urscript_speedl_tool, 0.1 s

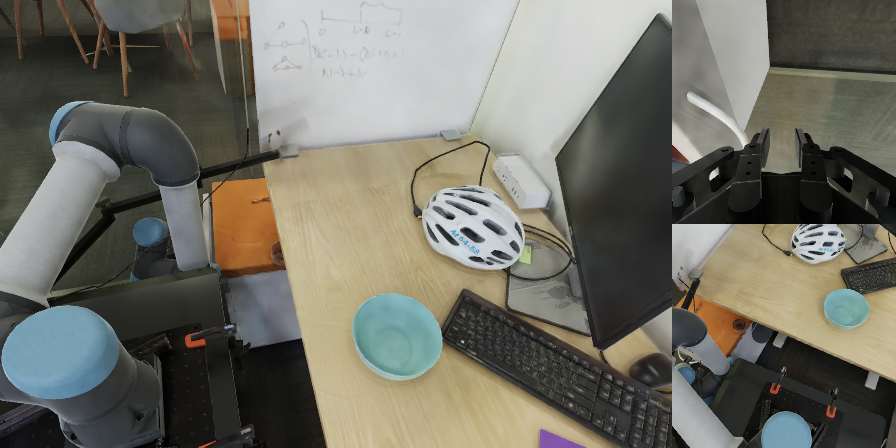R -420 1022 830, -1 82 57, -96 15 -24, 26. Camera 740, 6 73 68, 100 -8 0

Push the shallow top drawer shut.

speedl(in_tool([0.003, -0.044, 0.012, 0.10, 0.04, -0.03]), a=5)
rq_move(178)
